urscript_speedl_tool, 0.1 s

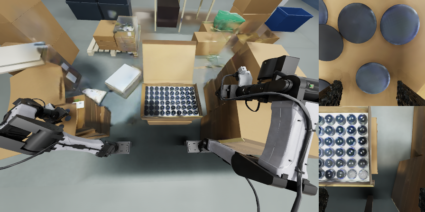R 348 418 221, -4 90 43, 100 4 1, 94. L -680 651 142, -21 98 4, 62 10 78, 58. Camera 752, 1 94 34, 100 -1 0

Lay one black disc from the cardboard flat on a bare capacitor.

speedl(in_tool([0.000, 0.000, 0.000, 0.00, 0.00, 0.00]), a=5) # right
rq_move(0) # right
speedl(in_tool([-0.006, 0.005, 0.031, 0.00, -0.08, 0.01]), a=5) # left
rq_move(99) # left
